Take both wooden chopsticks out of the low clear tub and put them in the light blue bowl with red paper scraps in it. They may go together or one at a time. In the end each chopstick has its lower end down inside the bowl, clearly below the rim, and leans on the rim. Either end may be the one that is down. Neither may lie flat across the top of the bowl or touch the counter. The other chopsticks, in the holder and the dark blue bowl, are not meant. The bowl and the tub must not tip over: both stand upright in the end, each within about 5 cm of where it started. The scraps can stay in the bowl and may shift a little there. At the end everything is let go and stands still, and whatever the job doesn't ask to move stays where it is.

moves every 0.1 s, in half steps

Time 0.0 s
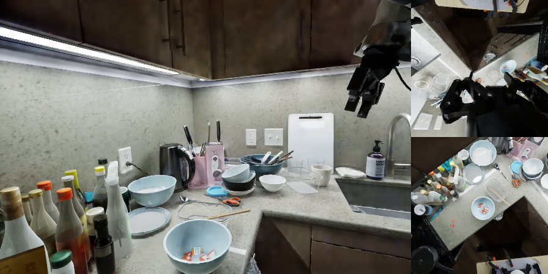C509 R597513383469595502422476443084e646450265

R479514507501494497461
R460528513502486493461
R438542522503482491464
R425552528503480491474
R421558534503478491483
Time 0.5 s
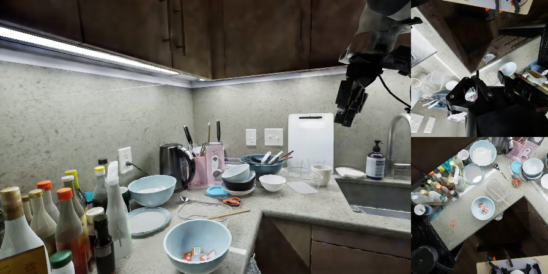C509 R588519385472596501425479437050e644449270

R442544529504484492492
R442542529504482492500
R438542529504482494500
R428544532504478492500
R438536529503482495500
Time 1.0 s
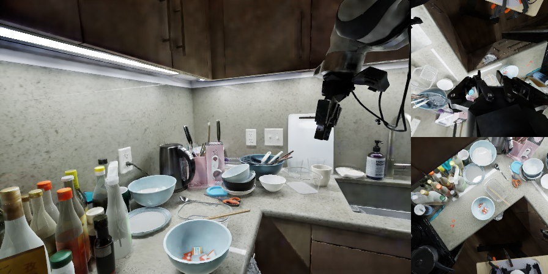C509 R577529388478598499431484429046e638445279

R435538532503482495500
R429538535503480495500
R422542538504478492500
R433534534503482495500
R432538537502480493500
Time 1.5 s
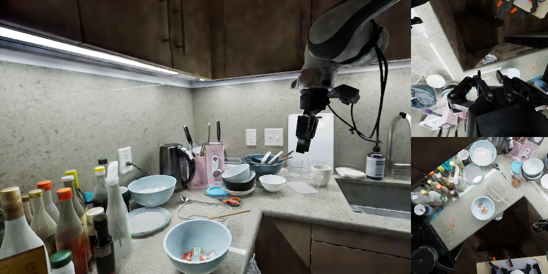C509 R566537392483599498439489422046e630443288

R430542537503480495500
R422546540502478493500
R434538536503482495500
R432540537503480495500
R428544538503480495500
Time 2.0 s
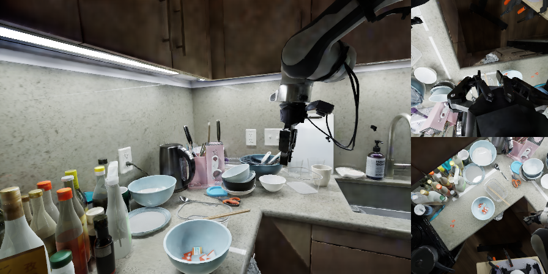C509 R555546396489599498448493415046e619444297

R422550540502478493500
R433540534503482495500
R431546535503482495500
R430550537503482495500
R424556537503480495500
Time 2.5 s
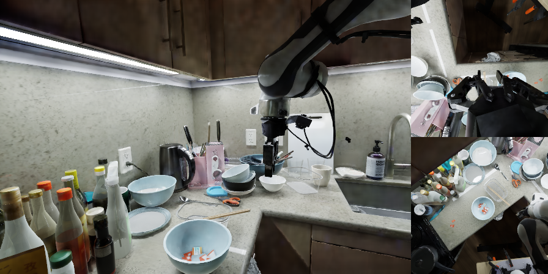C509 R545556399495600498458496409046e608446305

R435546534503484497500
R433550534501484497500
R433554534501484497500
R429562535501482497500
R439552532501486497500
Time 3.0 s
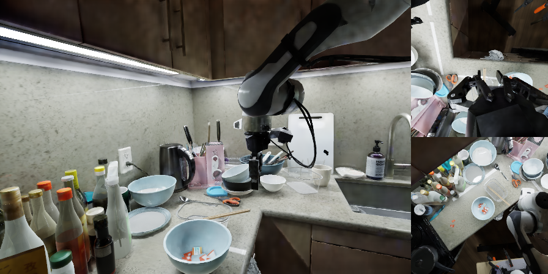C509 R535567402499600499466499406046e597451313

R445554530501488497500
R450550529502492499500
R455546525503492501500
R459542524501494502500
R464534520501494502500
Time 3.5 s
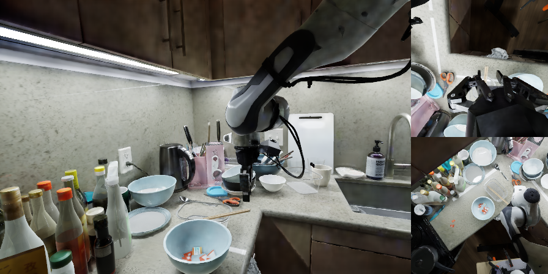C509 R529577405502600499471500404046e588456318

R470520518
R475514514
R477512514
R478512511
R480514511
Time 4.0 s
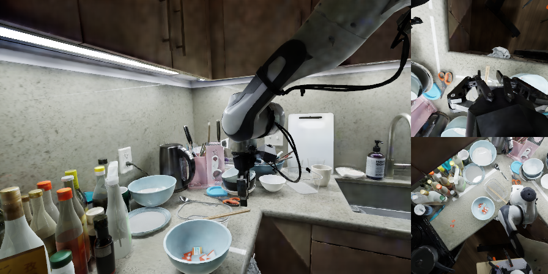C509 R527581406502600500471500404046e586458320

R480516511
R480516511
R482512510
R482506510
R485500511
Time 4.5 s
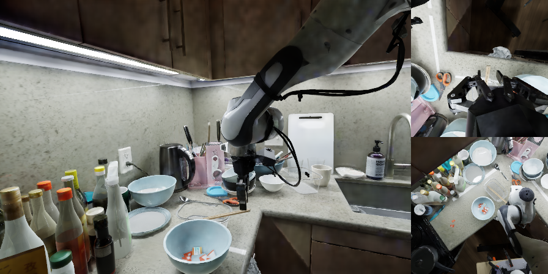C509 R527584406503600500471500404046e584459321

R485496511500498506500
R484496509500498506500
R484496509
R489498510
R494500506
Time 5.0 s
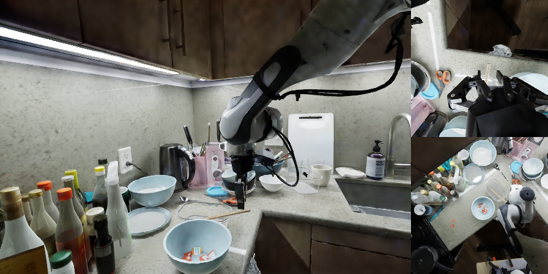C509 R525584407500600500472500404046e584460321

R497500505
hold
hold
hold
hold
